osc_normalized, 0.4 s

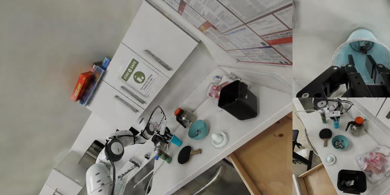R 709 265 106, 18 9 -98, -98 8 -18, 26. Camera 108 -664 597, 66 75 -7, 40 -43 -81

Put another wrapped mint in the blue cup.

[0.004, -0.169, 0.233, 0.114, -0.212, -0.031, 0.39]
